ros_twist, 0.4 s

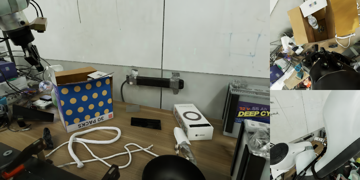R 423 396 301, 31 0 -95, -65 -73 -22, 0. Camera 5 -261 448, 83 42 -36, 45 -89 -3

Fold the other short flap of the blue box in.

twist: {linear: {x: 0.095, y: -0.054, z: -0.017}, angular: {x: 0.00, y: 0.00, z: -0.01}}
gripper: {position: 0.000}
